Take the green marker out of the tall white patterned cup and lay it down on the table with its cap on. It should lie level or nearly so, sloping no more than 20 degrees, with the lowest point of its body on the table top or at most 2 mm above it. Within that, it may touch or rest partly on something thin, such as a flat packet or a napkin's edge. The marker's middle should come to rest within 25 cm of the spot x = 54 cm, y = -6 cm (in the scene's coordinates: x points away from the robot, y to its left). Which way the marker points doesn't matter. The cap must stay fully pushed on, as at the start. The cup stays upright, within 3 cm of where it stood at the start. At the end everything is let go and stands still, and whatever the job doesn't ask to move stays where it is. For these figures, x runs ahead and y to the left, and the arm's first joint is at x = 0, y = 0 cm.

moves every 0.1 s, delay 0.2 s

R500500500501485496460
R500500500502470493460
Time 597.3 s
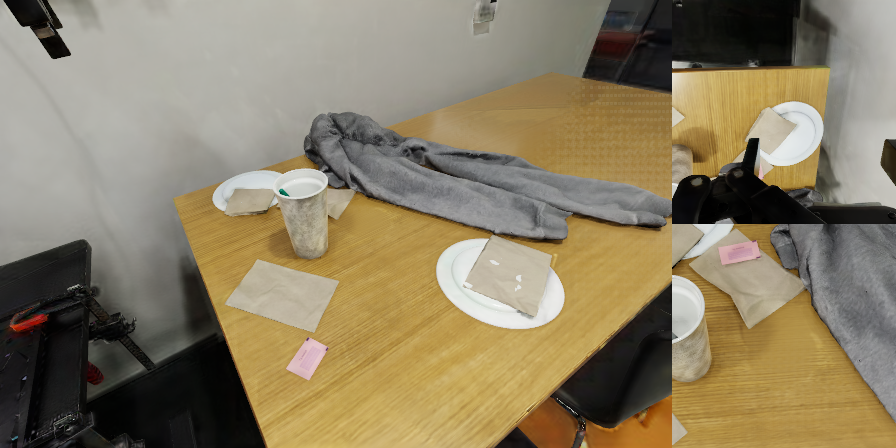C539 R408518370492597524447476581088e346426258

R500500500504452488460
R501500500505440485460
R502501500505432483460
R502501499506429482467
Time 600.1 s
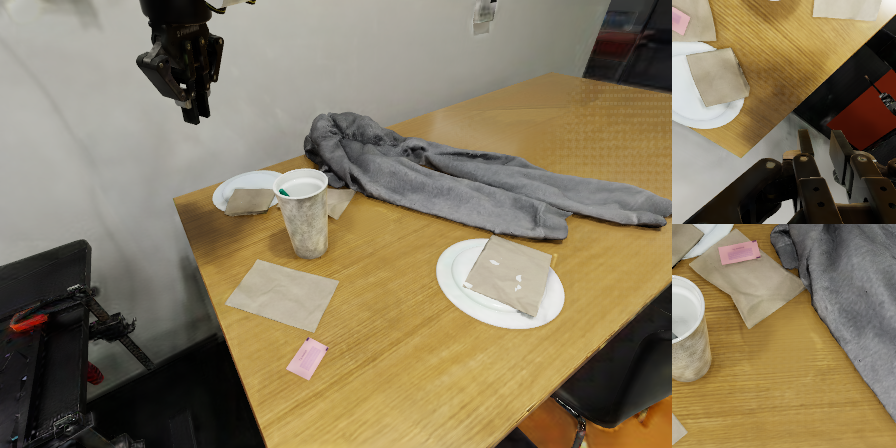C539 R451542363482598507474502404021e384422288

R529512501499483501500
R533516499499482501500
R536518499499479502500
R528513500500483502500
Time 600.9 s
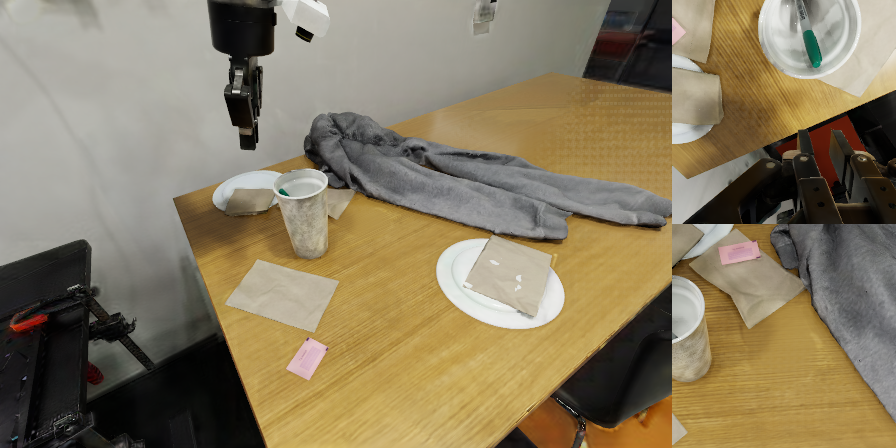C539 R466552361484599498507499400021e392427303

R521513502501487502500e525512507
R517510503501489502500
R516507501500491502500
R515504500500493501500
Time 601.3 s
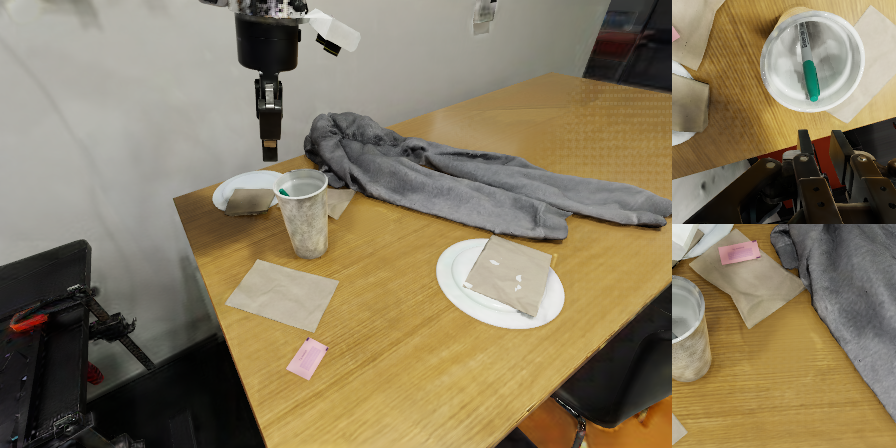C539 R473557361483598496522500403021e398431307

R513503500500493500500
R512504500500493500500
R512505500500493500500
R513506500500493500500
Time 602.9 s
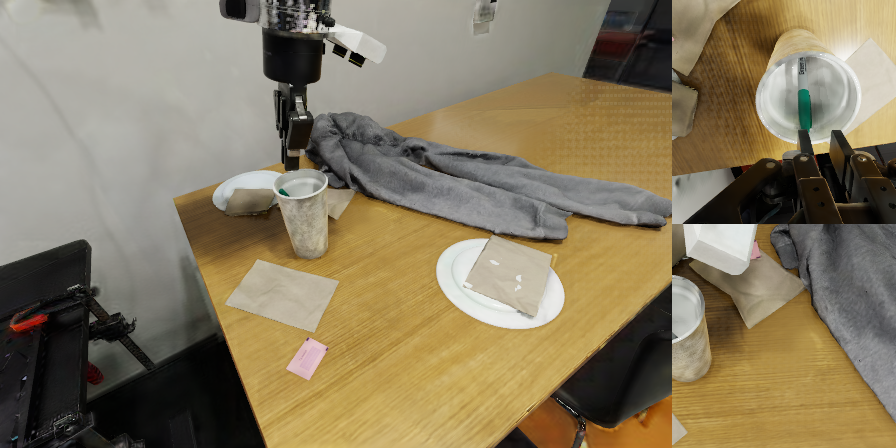C539 R479560361484598494534500406021e408434303

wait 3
R498511500
R497522501
R497532502
R499536503e519512501
R500534503501499498500e520512498
R501528502
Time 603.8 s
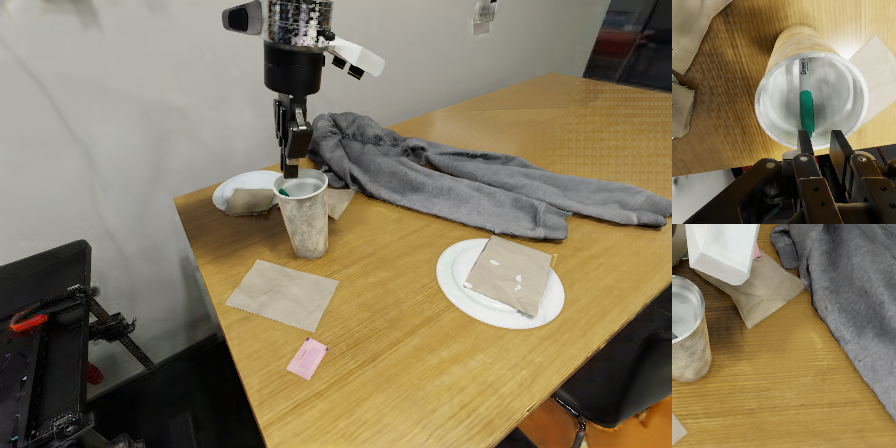C539 R478565361482598493535500406021e410435304

R501522501
R500517501501502498500
R499515502501503498500e511505492
R499513502500503498500e512505490
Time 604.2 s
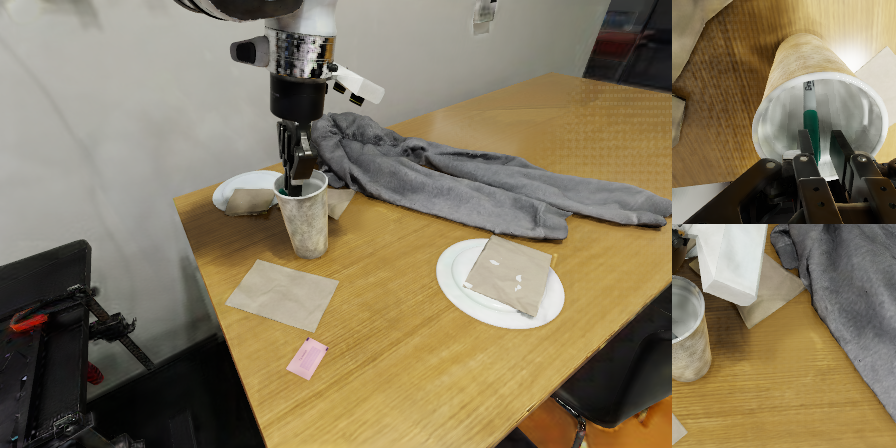C539 R478574361482598493537500407021e416439303

R500513501501503498500
R500513501501503498500
R500512502501503498500
R499510503501503498500e508504494
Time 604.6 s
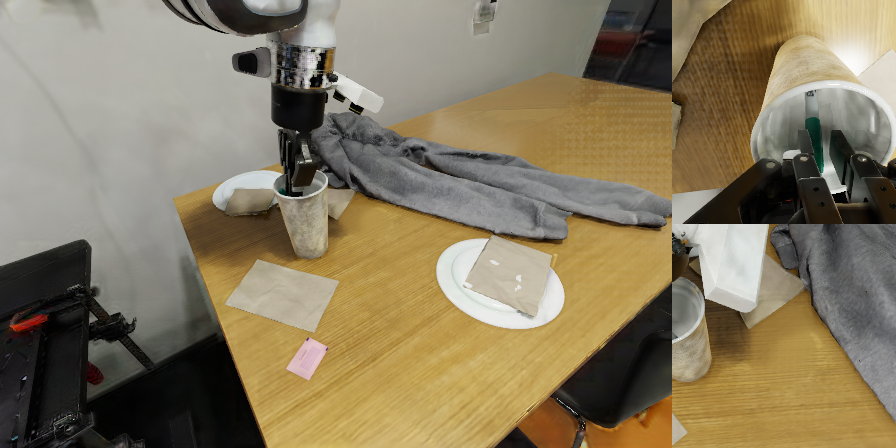C539 R478576361482598493537500407021e419441302

R498507503501502498500e506503494
R499505502501502498500
R500504501501503499500
R499503502501503499500
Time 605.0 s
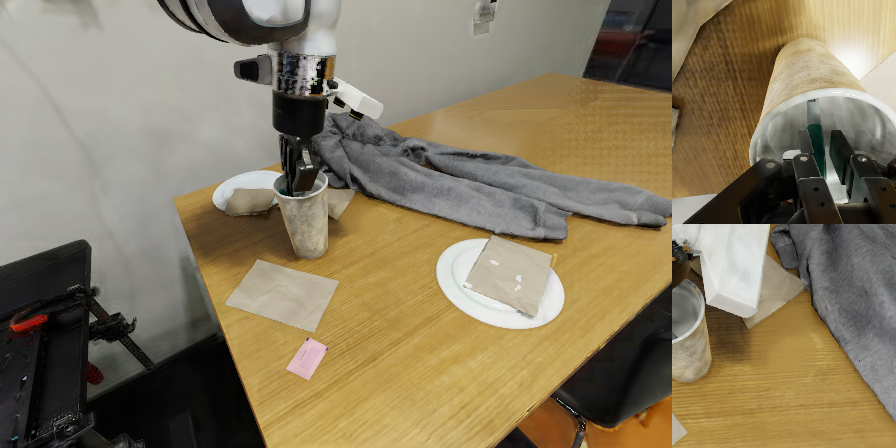C539 R478578361482598493537500407021e420442301

R499503503501503498500
R498503503
R498503501
R498502499
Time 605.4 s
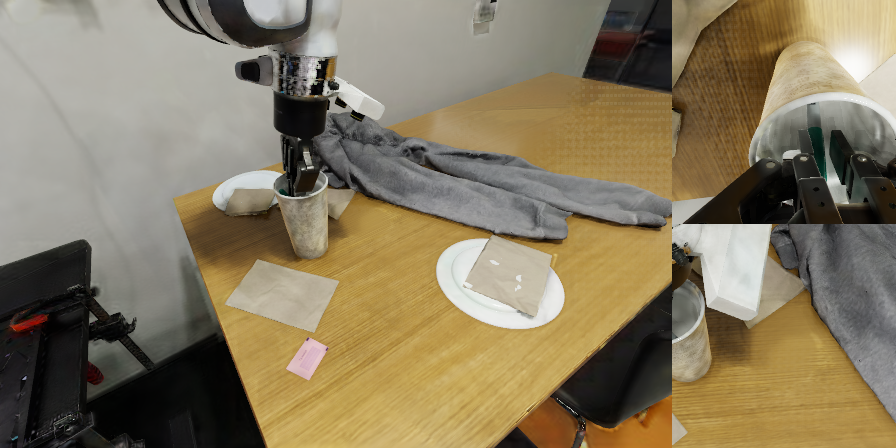C539 R478578362483598494535500406021e421442300

R499500498
R500499498
R500499498
R500498498
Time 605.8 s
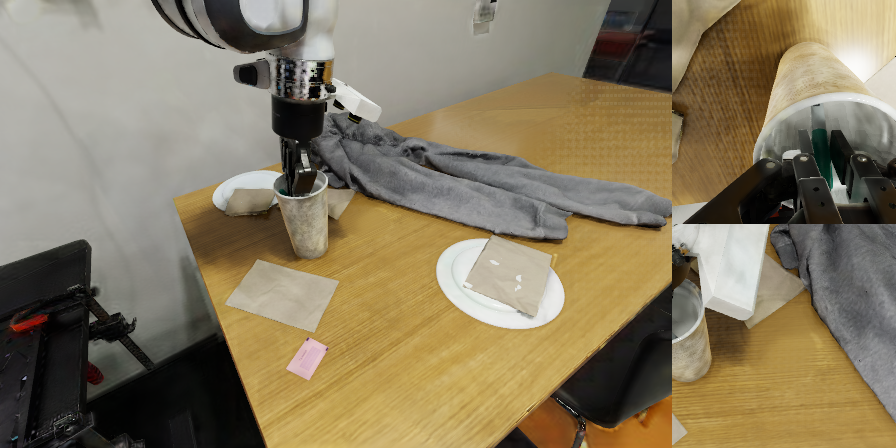C539 R478579362484598494535500406021e421442300

R500498498
R500498499
R500498499
R500498499
R500498499
R500498499
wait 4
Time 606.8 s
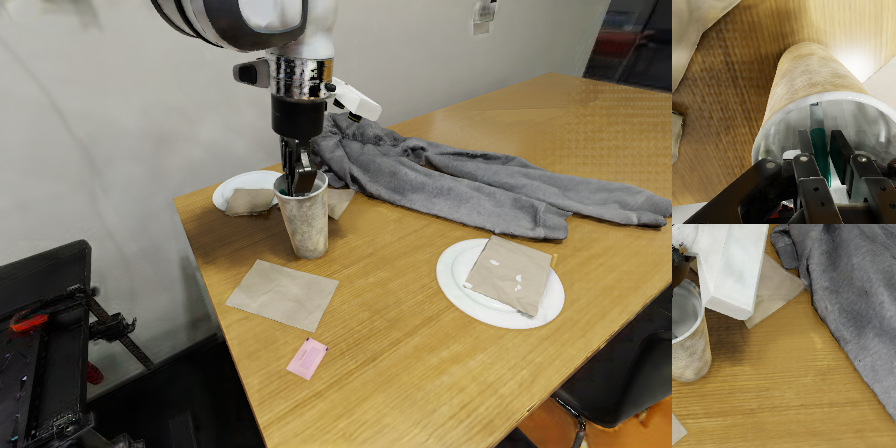C539 R478579362484599494535500406021e421442300

hold
R500500499499500501479
R500500500500500501479
R500500500500500501482
R500500500500500501488e504502496
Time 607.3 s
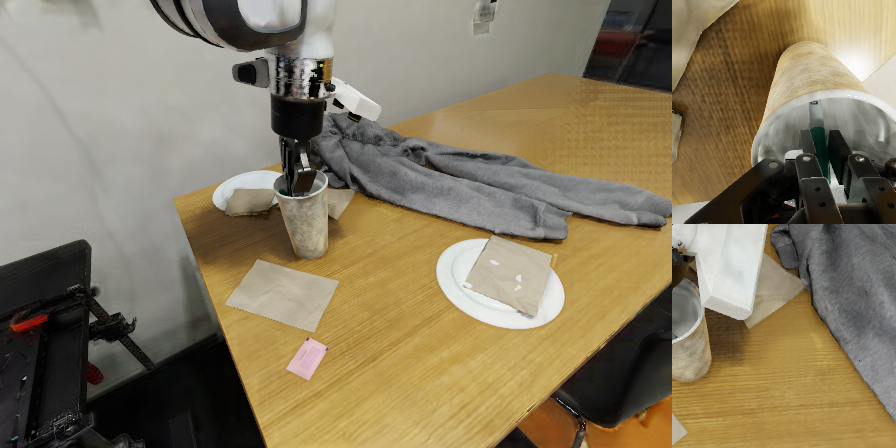C539 R478579362484599494535500406015e420441300

R500500500500500501488e504502496
R500500500500500501488
hold
R499501502
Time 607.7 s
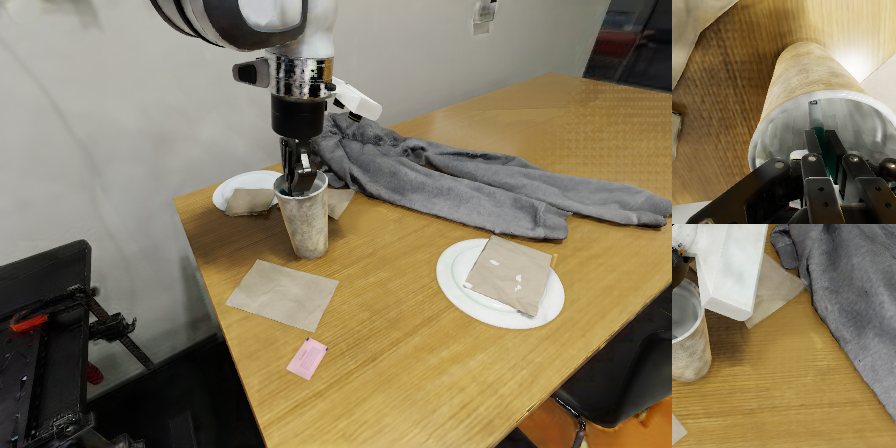C539 R478578361484599494535500406012e421441299

R499501503
R499502502
R500502502
R500503501
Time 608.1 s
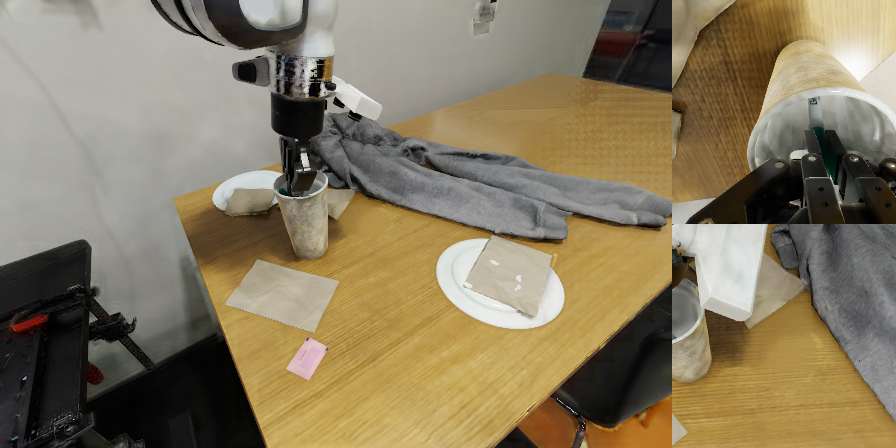C539 R478578361484598494535500406012e421441299

R501502501
R502501501
R502501501
hold
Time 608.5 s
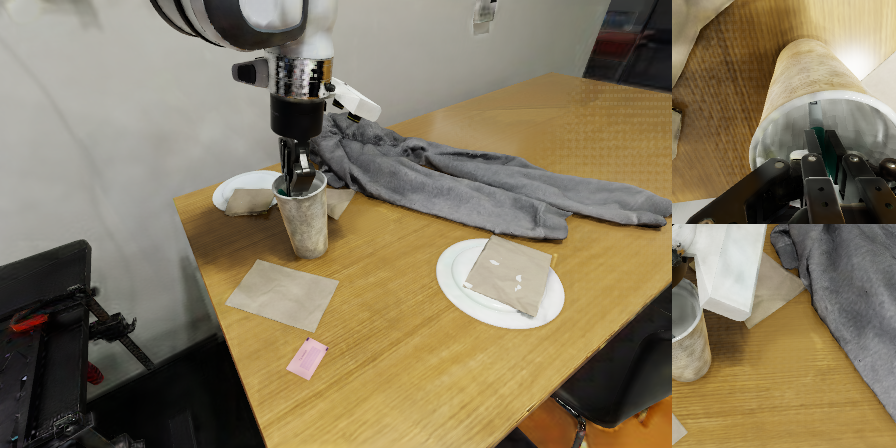C539 R477579361483598494535500406012e421442299

hold
hold
hold
R498485500
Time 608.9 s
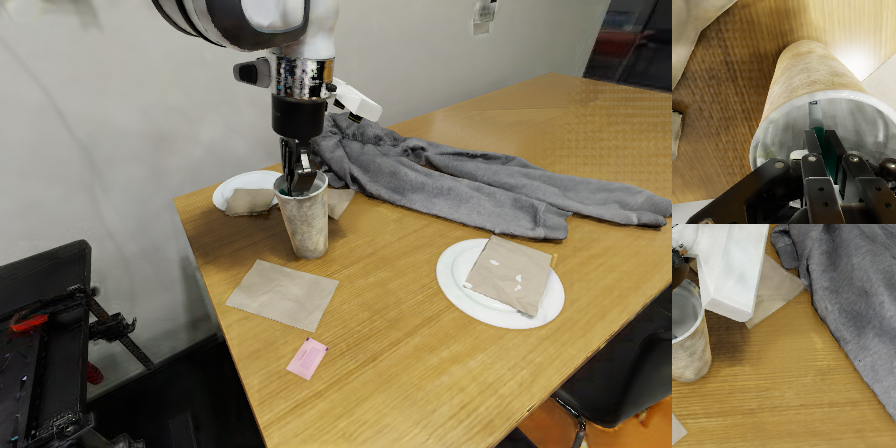C539 R478579362483598494535500406012e421441298

R497470500
R493446501500501499490
R490427501500503499490
R488413504500510499490e456464483
R487408507501516499490e454466483
R497414514502520497490
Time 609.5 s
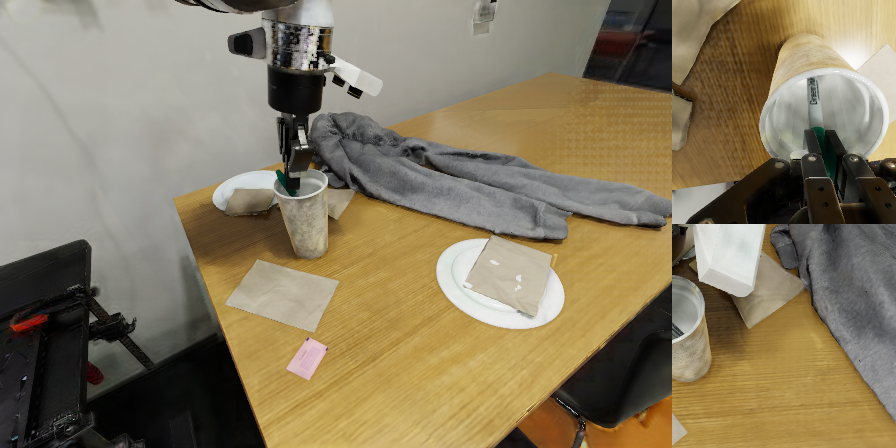C539 R478567363483598493534499406012e417438297

R507423520503523494490
R519447526503522489490
R526467530503520486490
R521484524502514488490
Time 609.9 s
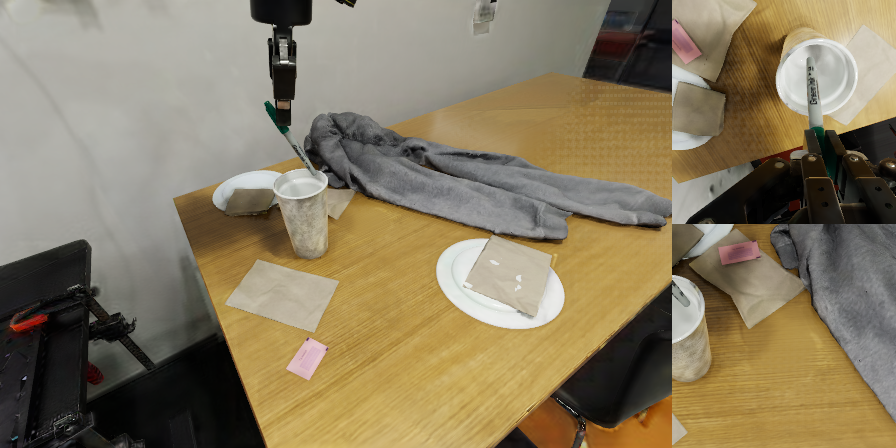C539 R480541368489599497513498401012e407431294

R526501523502512485490
R532512523501513483490
R528513519501510486490
R528520519500511485490
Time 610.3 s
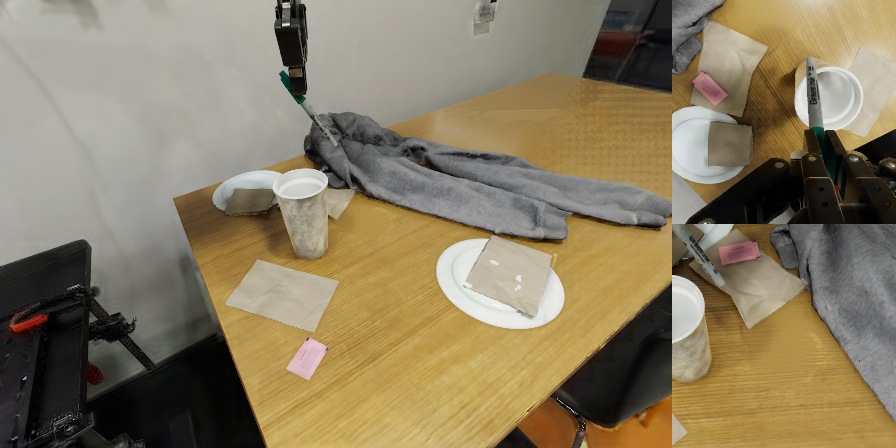C539 R487538374503600498497498400012e407431295

R531524519500512482490
R526519517500510485490
R525524517500510484490
R527527517499512483490
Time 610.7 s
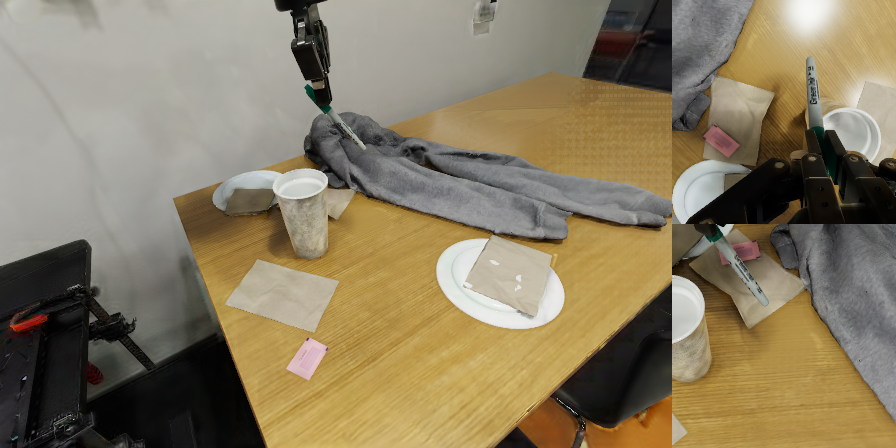C539 R495545377518598495486497401012e410434299

R523521514500509485490
R522527515499510484490
R523530514498511483490
R519523512498509485490
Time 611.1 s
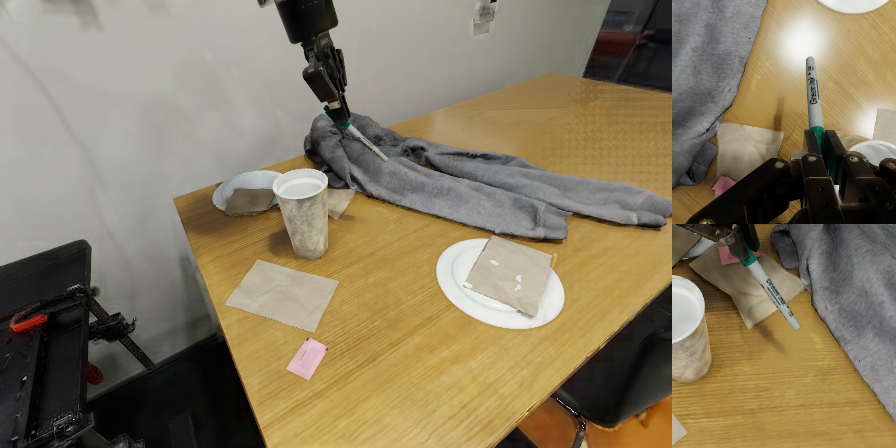C539 R501553379531595489475497403012e414438304

R519529513497510485490
R520532513497511483490
R517525510497509486490
R516530509495510485490
